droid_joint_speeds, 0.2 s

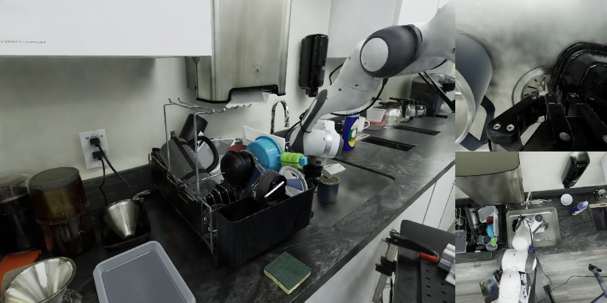R joints -30 60 -8 -94 30 150 -50, 514 -373 -113, 6 12 -99, 21 97 13, 12. Camera 246 554 446, 55 -76 -35, -81 -59 -1

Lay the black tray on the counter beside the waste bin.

[0.00, 0.00, 0.01, 0.00, -0.02, -0.01, 0.03, 0.87]
